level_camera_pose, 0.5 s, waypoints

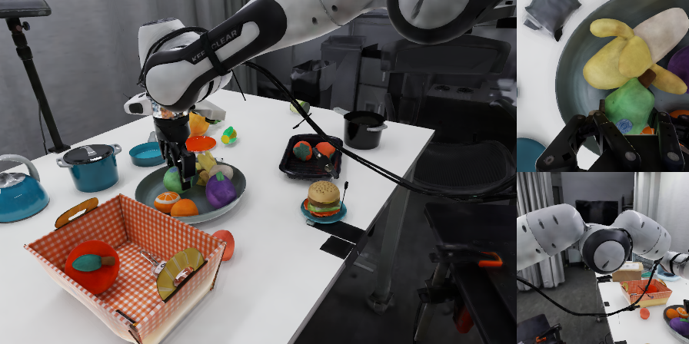R -193 418 706, -3 100 2, 60 3 -80, 56. Camera 458, -1 49 87, 100 3 0
R452604427497600502560503420056

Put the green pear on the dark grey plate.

R452604426498600501560503420088
